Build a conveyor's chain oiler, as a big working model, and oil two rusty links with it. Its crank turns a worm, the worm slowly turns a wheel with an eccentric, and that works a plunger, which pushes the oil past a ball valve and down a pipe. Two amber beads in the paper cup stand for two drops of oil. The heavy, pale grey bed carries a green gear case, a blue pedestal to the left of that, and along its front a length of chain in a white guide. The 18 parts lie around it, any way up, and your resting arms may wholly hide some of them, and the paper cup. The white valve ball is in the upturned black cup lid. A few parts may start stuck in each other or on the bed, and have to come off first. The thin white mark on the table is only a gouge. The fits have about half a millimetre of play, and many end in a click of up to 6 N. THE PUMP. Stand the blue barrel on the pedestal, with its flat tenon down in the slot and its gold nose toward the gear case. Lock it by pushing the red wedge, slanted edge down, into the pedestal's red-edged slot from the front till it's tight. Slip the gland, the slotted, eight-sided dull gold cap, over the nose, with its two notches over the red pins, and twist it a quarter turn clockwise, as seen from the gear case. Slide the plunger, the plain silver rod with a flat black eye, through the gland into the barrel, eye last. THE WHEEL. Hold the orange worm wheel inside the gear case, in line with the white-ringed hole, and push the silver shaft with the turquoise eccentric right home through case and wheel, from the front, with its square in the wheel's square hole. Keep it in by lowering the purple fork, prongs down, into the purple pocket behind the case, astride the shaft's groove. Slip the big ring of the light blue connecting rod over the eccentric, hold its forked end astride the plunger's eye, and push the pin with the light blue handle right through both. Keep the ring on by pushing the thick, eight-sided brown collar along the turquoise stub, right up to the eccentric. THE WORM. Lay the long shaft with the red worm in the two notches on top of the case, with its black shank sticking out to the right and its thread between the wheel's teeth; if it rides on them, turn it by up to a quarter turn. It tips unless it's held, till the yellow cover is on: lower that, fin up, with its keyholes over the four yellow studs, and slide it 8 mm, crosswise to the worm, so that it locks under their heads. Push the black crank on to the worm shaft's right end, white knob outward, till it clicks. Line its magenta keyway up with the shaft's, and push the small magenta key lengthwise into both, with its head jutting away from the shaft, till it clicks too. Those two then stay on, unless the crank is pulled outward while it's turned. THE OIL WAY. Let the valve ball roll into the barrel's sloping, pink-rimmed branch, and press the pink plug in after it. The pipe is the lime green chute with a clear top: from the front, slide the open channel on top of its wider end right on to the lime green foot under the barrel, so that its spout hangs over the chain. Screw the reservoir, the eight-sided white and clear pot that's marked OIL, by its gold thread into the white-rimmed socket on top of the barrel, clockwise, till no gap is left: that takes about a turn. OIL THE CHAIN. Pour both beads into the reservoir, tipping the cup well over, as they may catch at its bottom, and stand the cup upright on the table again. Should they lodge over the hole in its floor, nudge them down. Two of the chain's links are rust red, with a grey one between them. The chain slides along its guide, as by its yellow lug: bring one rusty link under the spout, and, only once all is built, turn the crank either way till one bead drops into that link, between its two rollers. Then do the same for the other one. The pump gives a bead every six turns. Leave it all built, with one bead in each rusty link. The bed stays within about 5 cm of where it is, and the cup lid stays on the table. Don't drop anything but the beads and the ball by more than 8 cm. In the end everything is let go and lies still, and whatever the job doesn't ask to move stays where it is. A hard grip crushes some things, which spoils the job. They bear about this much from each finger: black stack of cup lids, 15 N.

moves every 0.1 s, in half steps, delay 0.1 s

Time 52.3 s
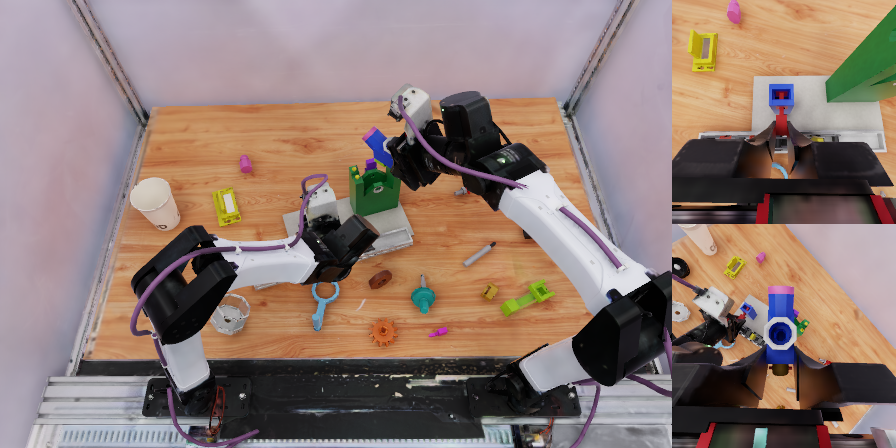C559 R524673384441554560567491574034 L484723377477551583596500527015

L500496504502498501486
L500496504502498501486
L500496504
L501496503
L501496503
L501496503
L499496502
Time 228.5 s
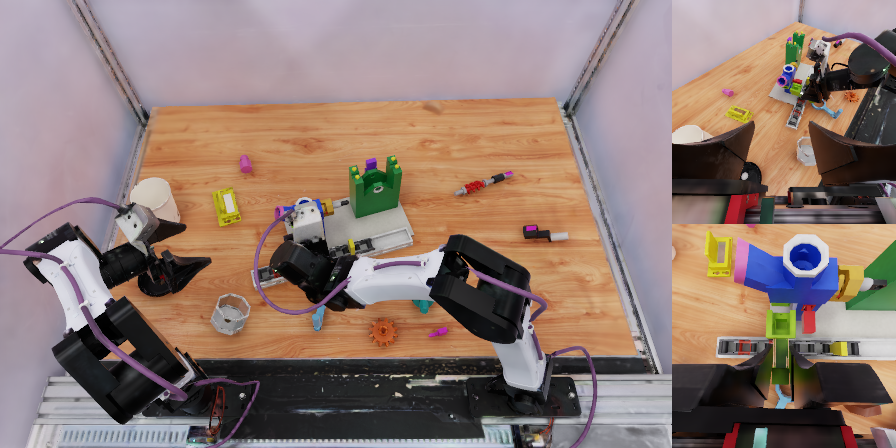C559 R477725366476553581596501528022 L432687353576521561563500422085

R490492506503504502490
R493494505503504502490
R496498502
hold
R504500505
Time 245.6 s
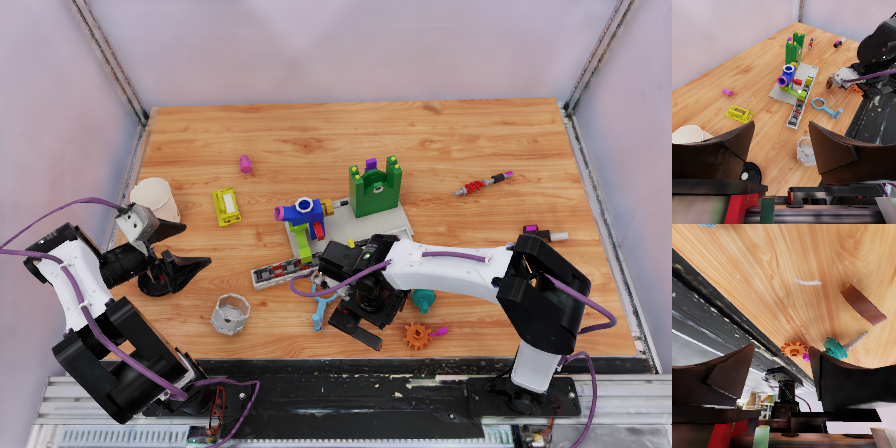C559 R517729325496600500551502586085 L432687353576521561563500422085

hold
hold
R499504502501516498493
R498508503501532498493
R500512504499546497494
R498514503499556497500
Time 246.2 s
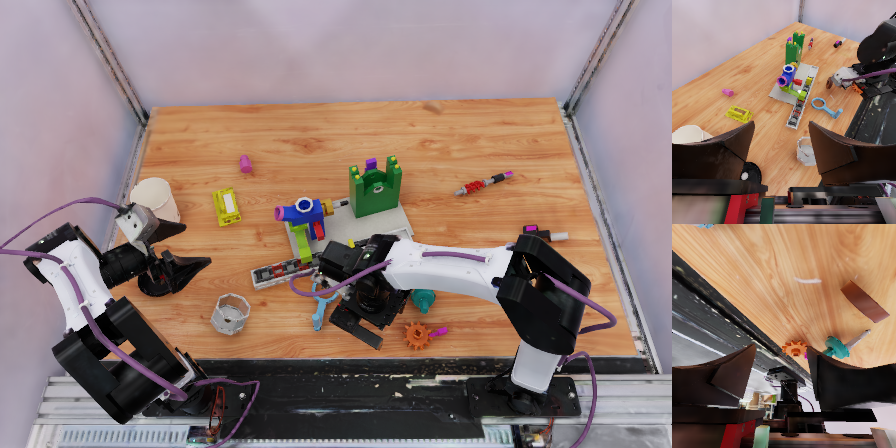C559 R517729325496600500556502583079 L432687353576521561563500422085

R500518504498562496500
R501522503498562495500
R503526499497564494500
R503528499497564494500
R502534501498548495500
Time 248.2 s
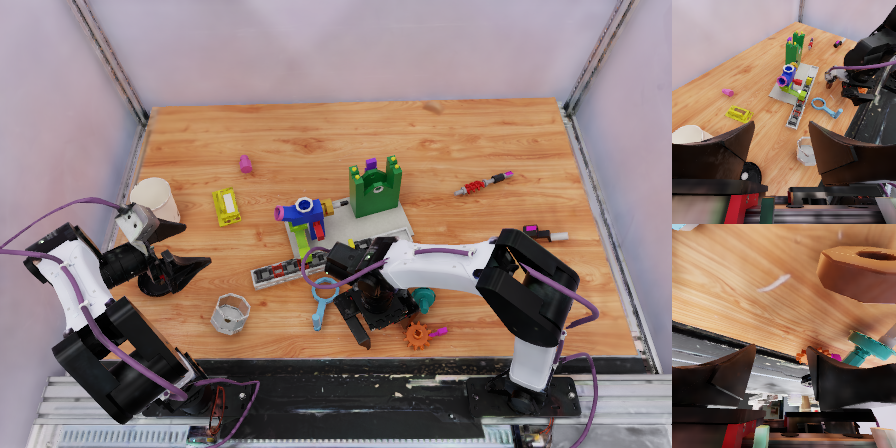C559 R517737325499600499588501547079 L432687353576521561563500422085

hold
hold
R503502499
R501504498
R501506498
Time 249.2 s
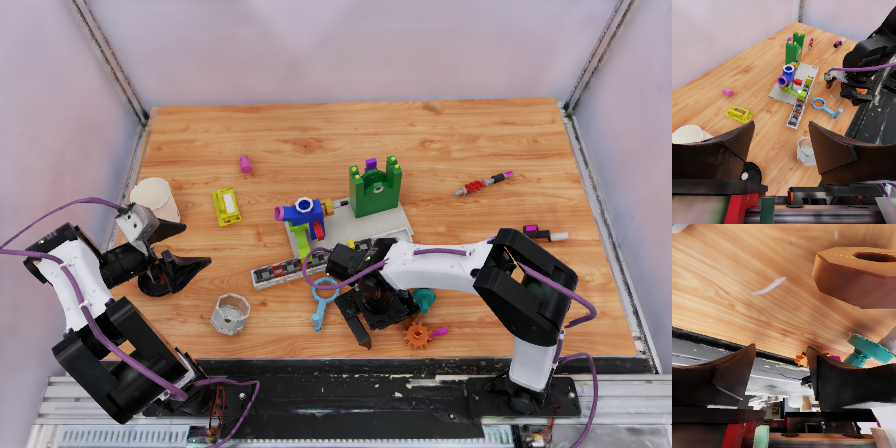C559 R517738325500600500589500547073 L432687353576521561563500422085

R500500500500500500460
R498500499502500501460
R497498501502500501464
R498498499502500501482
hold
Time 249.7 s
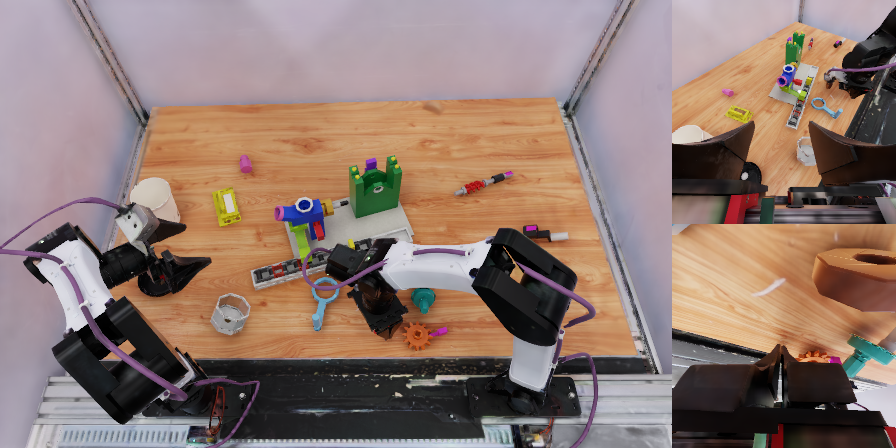C559 R517739325500600500589500546000 L432687353576521561563500422085

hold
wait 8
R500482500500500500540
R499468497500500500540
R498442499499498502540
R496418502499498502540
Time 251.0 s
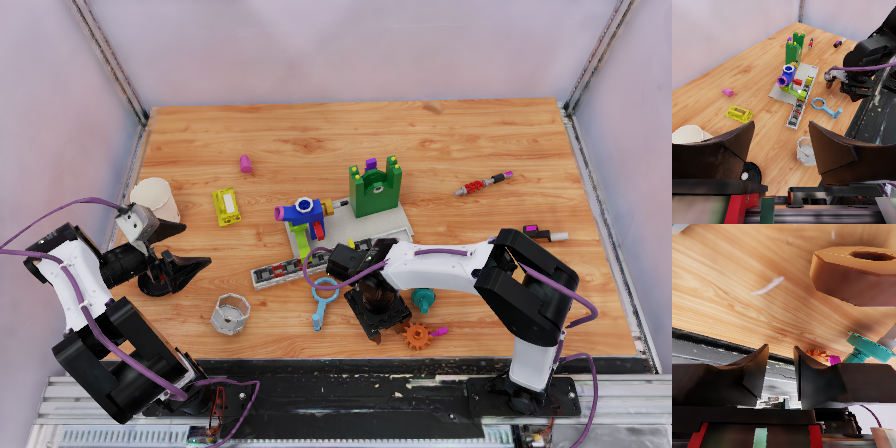C559 R518737325500600500589500546040 L432687353576521561563500422085

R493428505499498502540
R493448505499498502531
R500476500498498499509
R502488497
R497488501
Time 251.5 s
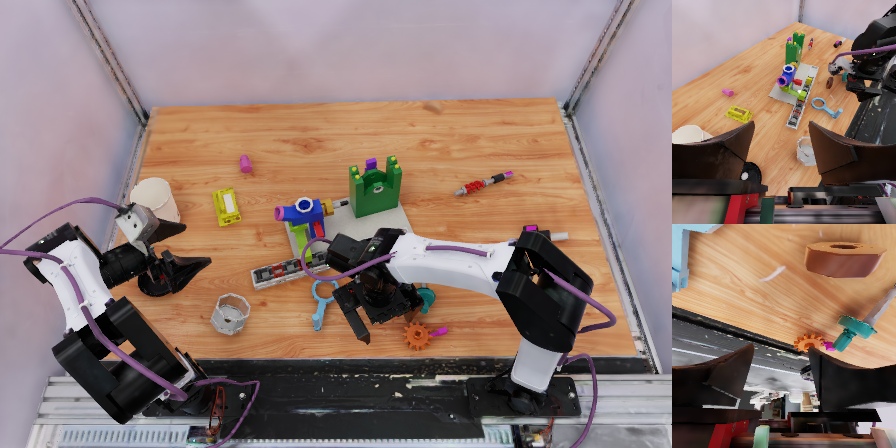C559 R517729325499600501589501546085 L432687353576521561563500422085

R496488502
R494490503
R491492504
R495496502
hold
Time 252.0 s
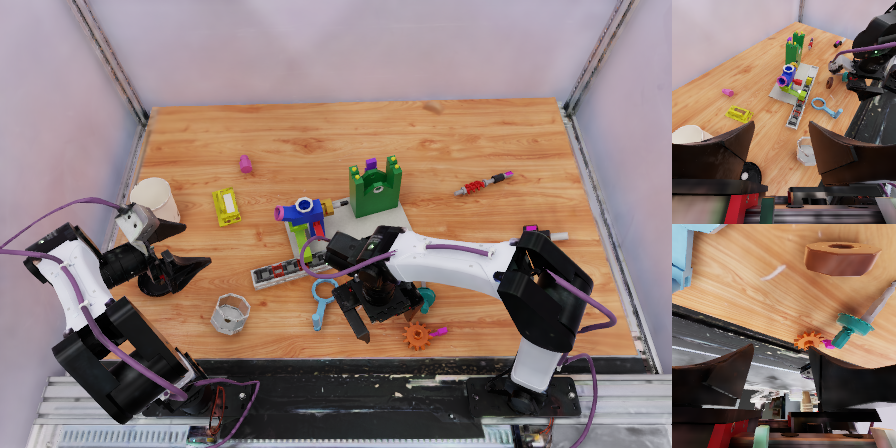C559 R517728325499600501589501546085 L432687353576521561563500422085

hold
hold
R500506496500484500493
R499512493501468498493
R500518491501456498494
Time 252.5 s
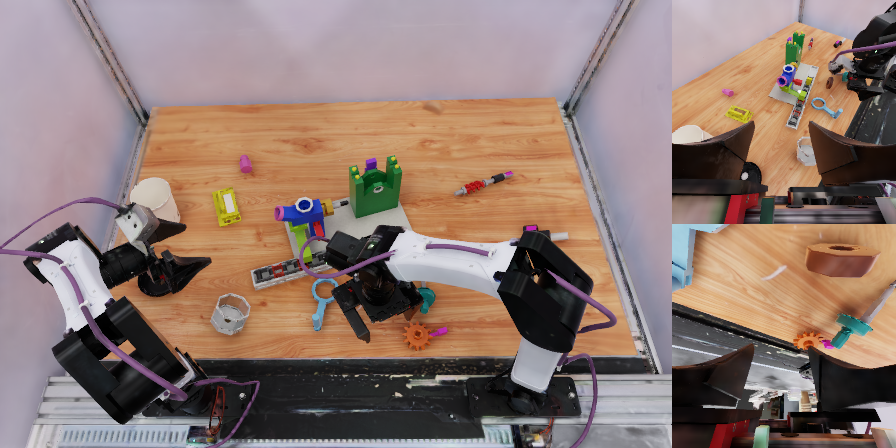C559 R517728325499600501588501548082 L432687353576521561563500422085

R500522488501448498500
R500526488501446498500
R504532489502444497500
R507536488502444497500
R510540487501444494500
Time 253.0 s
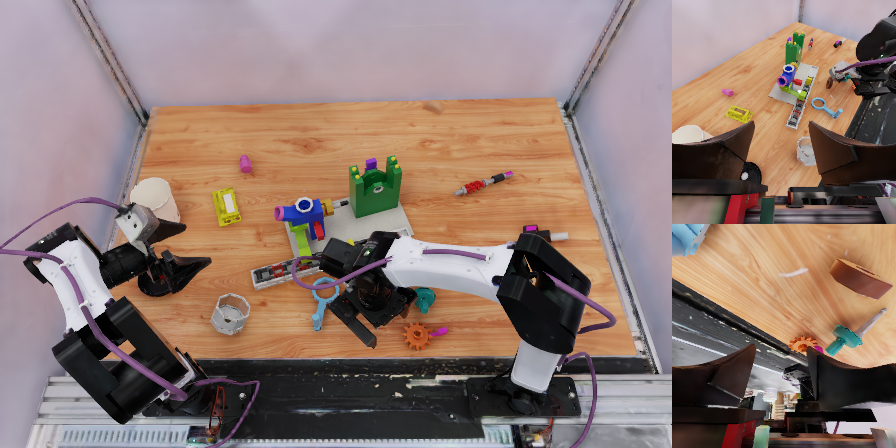C559 R517728324498600501571501571079 L432687353576521561563500422085

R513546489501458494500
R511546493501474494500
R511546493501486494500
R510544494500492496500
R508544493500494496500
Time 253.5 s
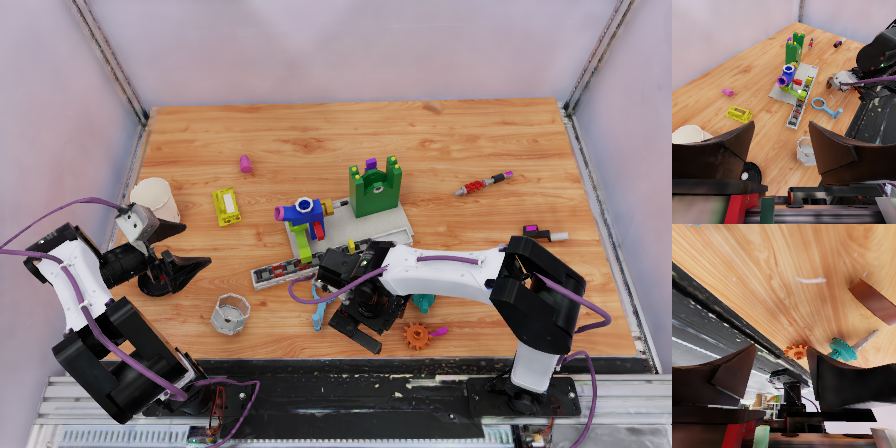C559 R517732324498600501556500583079 L432687353576521561563500422085

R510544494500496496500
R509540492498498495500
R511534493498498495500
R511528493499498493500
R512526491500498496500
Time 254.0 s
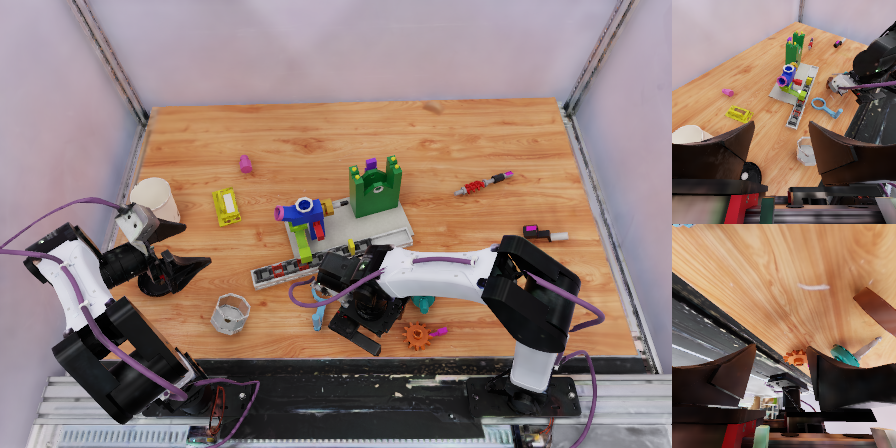C559 R517735324498600501555500584079 L432687353576521561563500422085

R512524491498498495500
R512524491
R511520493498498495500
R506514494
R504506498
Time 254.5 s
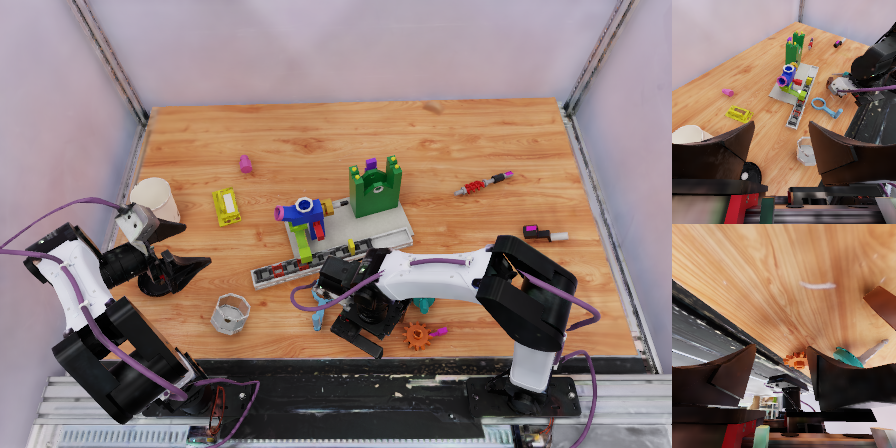C559 R518737323500600500554500584079 L432687353576521561563500422085

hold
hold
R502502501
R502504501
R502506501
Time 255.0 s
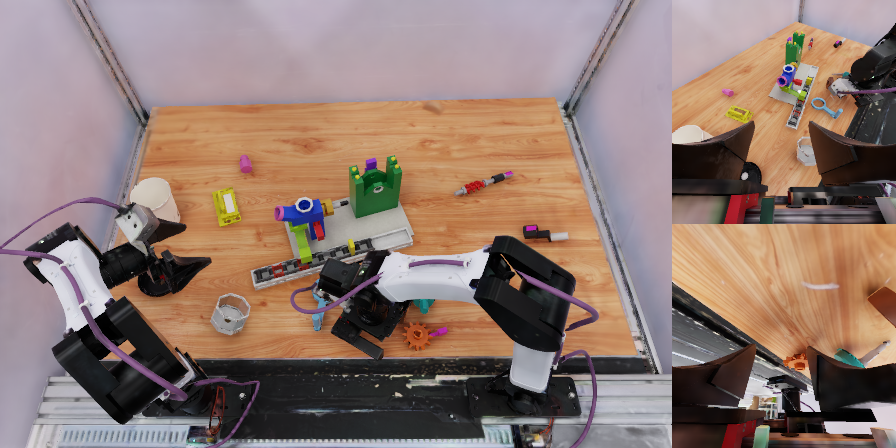C559 R518738323500600501554500584079 L432687353576521561563500422085

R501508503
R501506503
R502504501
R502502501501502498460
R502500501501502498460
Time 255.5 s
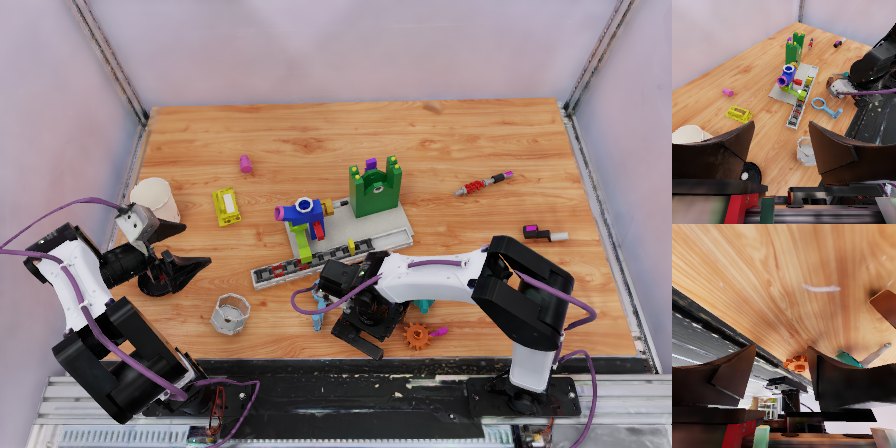C559 R518739323500600501554500584073 L432687353576521561563500422085

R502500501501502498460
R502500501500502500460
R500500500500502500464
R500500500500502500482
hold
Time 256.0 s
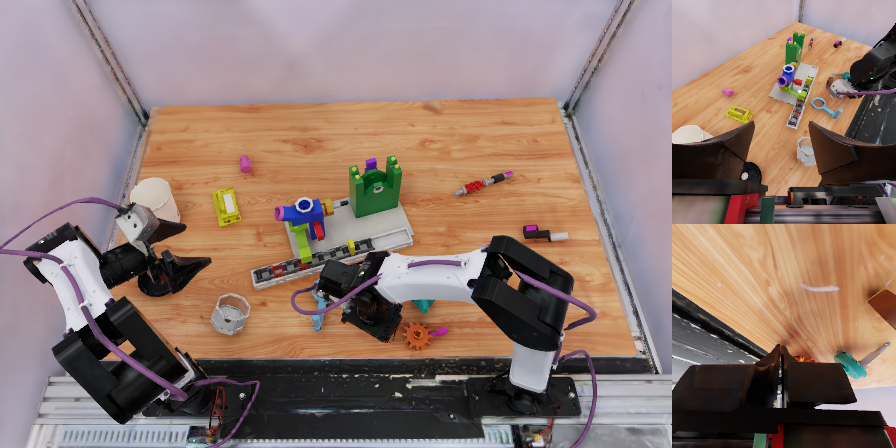C559 R518739323500600501554499584000 L432687353576521561563500422085

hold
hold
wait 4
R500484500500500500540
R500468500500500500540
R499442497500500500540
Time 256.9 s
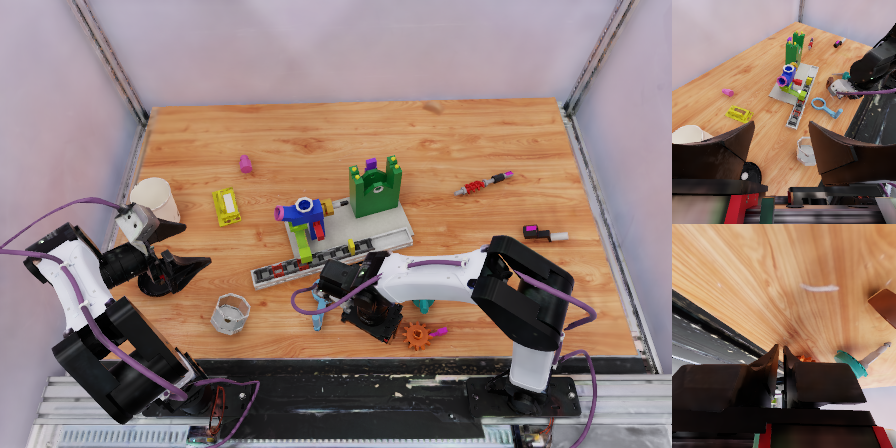C559 R518739323500600501554499584022 L432687353576521561563500422085

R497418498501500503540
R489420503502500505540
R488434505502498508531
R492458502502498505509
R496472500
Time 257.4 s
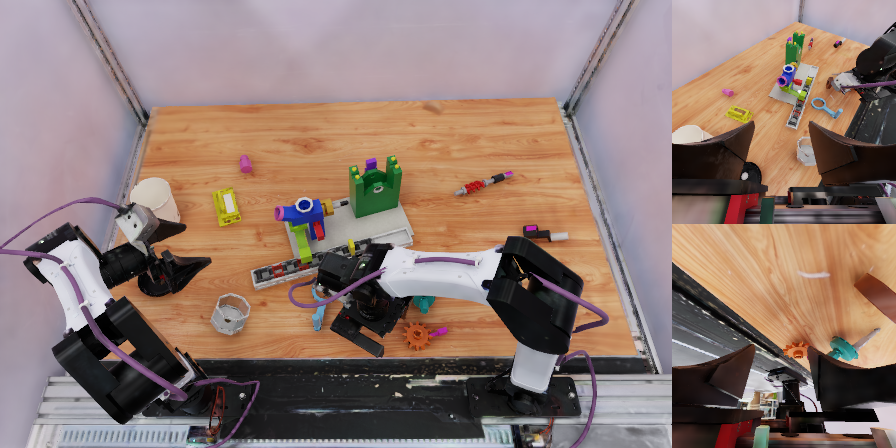C559 R519732323501600501554499584083 L432687353576521561563500422085

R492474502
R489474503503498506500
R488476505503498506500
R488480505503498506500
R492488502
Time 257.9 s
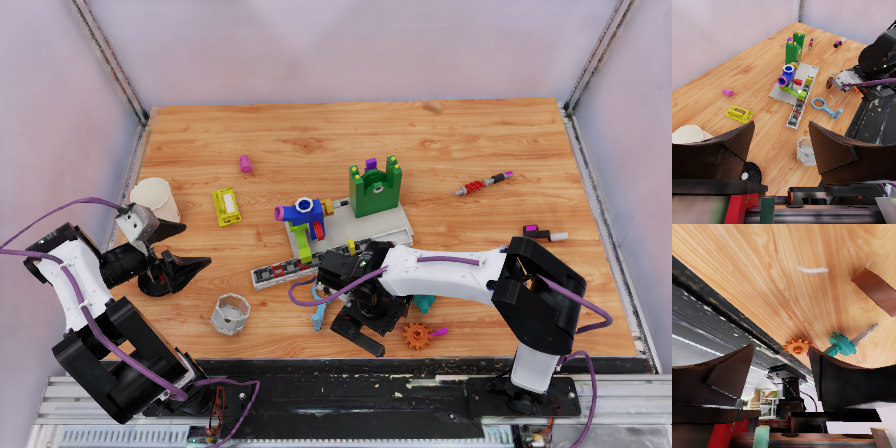C559 R519730323501600501554499584085 L432687353576521561563500422085

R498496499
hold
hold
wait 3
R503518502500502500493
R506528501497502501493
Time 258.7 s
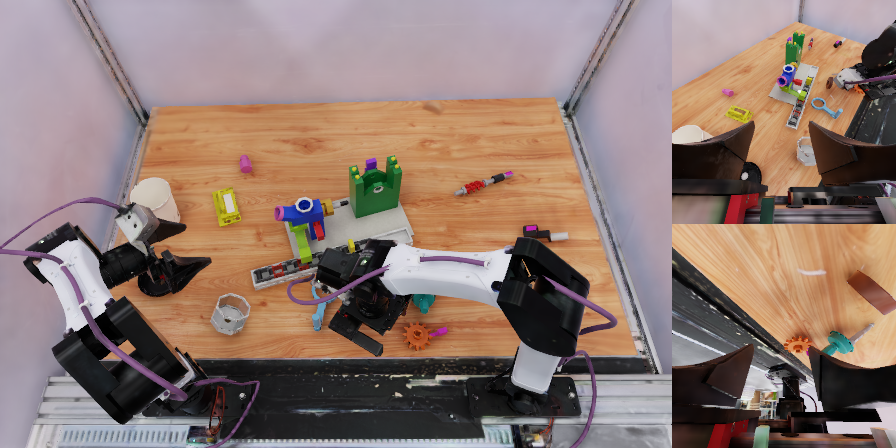C559 R518728323500600501554499584085 L432687353576521561563500422085

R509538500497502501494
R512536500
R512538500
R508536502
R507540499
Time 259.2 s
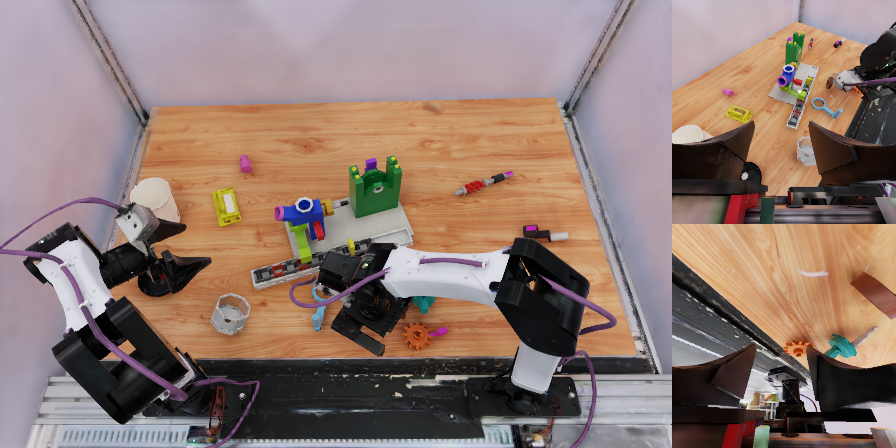C559 R518731323499600502554499584079 L432687353576521561563500422085

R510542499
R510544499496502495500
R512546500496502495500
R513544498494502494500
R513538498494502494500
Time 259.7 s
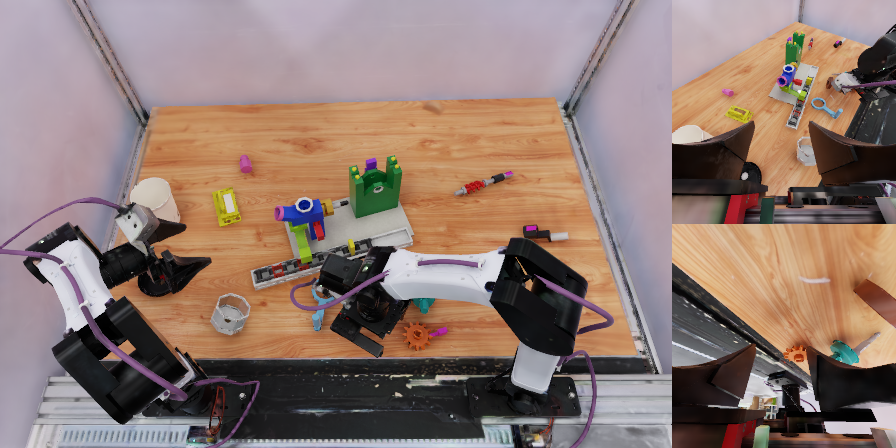C559 R518733323498600502554499584079 L432687353576521561563500422085

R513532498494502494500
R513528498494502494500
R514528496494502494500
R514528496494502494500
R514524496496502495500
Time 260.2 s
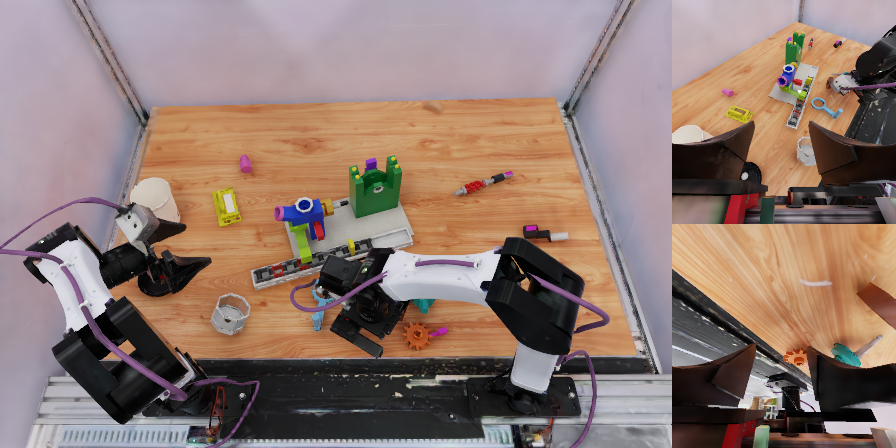C559 R518735323498600502554499584079 L432687353576521561563500422085

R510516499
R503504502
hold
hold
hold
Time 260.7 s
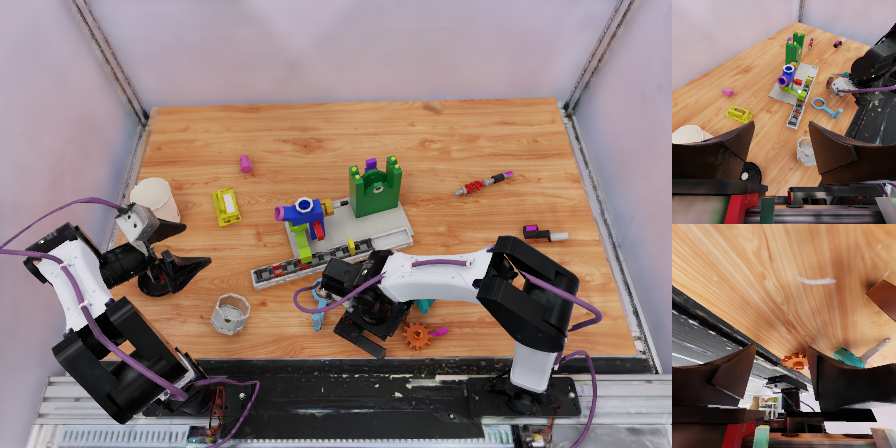C559 R519738323500600501555499584079 L432687353576521561563500422085

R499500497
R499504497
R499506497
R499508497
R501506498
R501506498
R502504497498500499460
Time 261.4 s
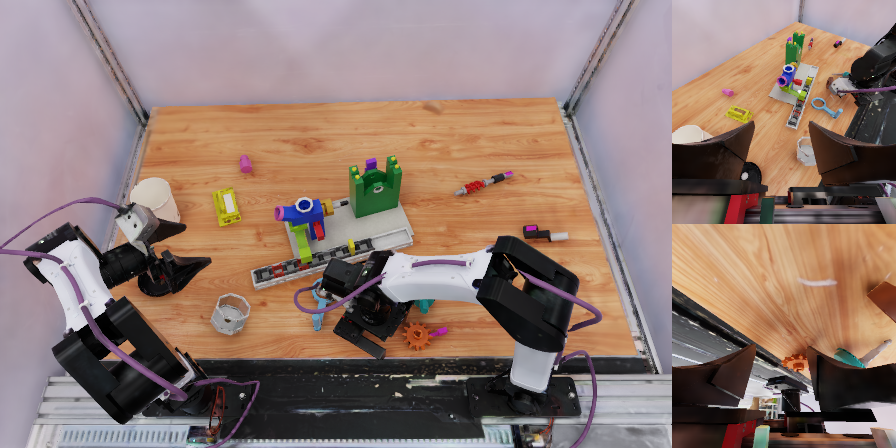C559 R519738323499600501555499584079 L432687353576521561563500422085

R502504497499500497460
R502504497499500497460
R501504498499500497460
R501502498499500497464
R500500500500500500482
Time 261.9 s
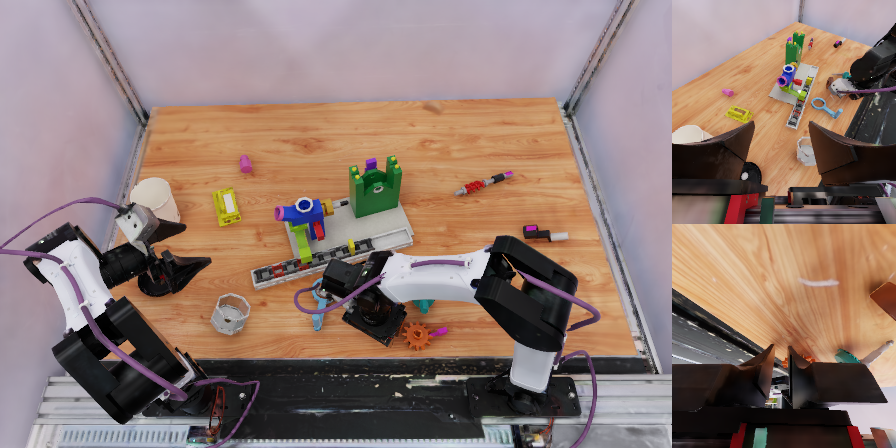C559 R519739323500600501555499584009 L432687353576521561563500422085

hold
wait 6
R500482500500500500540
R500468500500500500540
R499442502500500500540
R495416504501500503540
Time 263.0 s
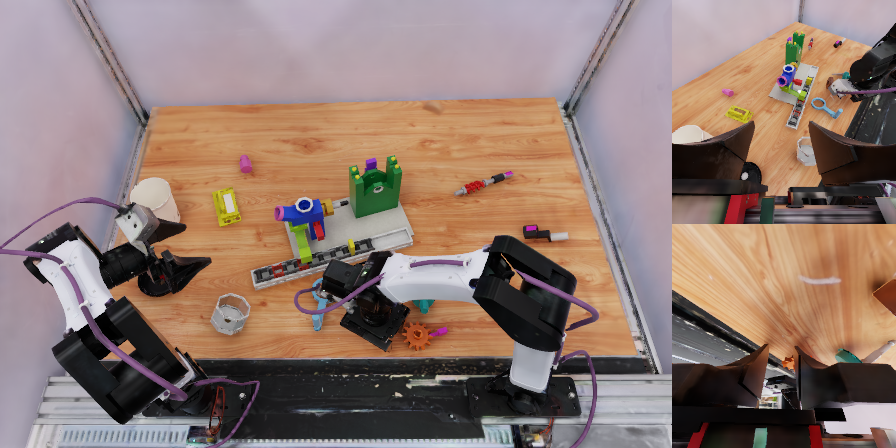C559 R520739322502600500555499584040 L432687353576521561563500422085

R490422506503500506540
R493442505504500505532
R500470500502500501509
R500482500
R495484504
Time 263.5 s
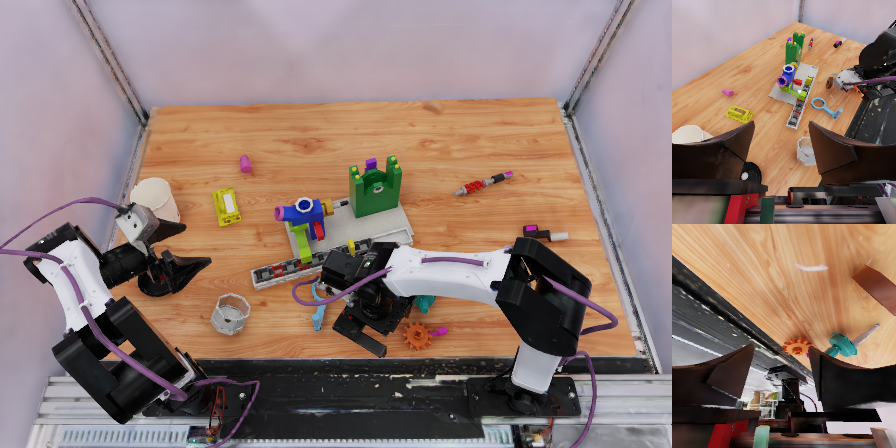C559 R520731323500600500555499584085 L432687353576521561563500422085

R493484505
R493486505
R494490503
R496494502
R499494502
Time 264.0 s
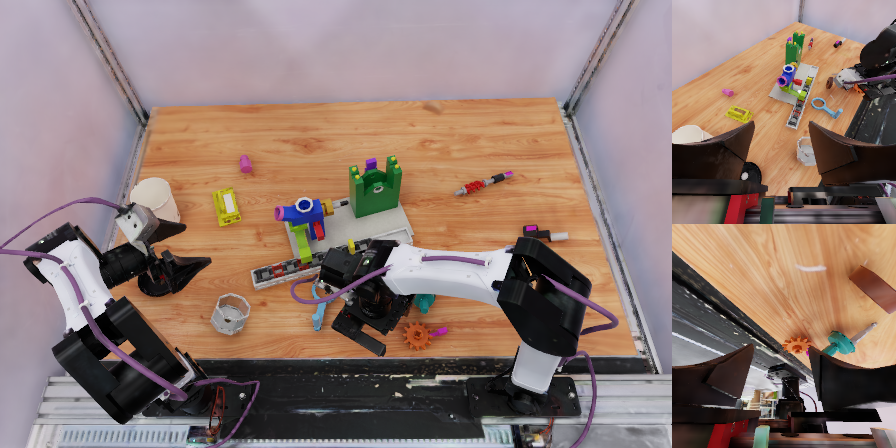C559 R519729323500600500555499584085 L432687353576521561563500422085

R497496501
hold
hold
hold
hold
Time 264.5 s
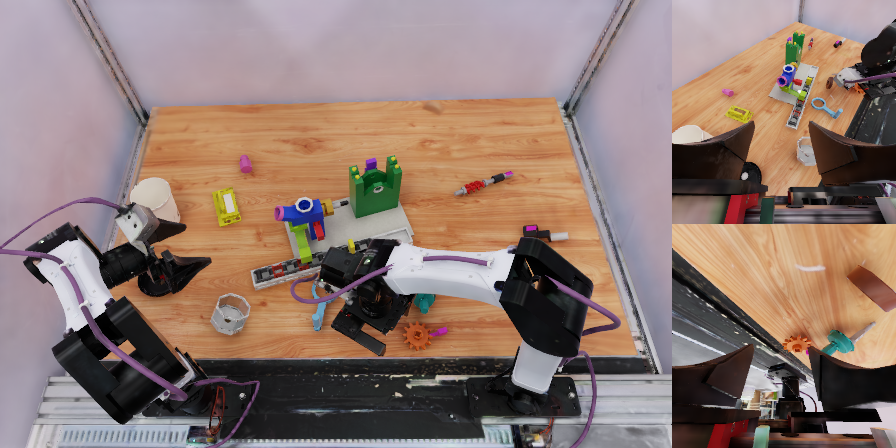C559 R519729323500600501555500584085 L432687353576521561563500422085

hold
R505494498500484500500
R512488495500468500500
R518484496500454500500
R524482495501446498500
R527486492500440496500
R531490490499438493500
